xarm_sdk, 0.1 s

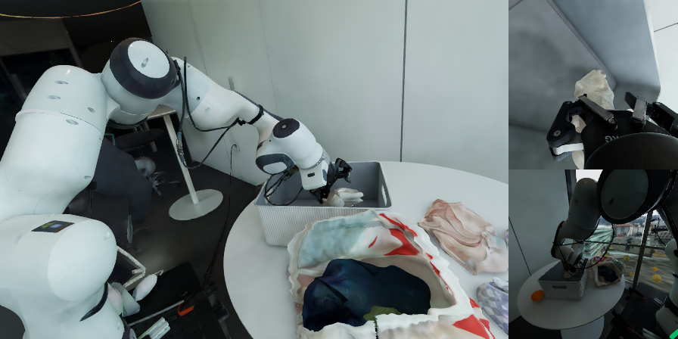R 709 162 103, 55 8 -83, 84 -10 54, 87. Camera 188 -392 556, 36 85 -40, 87 -46 -20
arm.set_servo_cartesian([709.0, 161.7, 103.2, 147.0, -7.1, 87.7])
arm.set_gripper_position(844)

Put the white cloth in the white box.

arm.set_servo_cartesian([730.3, 150.6, 101.3, 137.7, -1.0, 79.0])
arm.set_gripper_position(850)
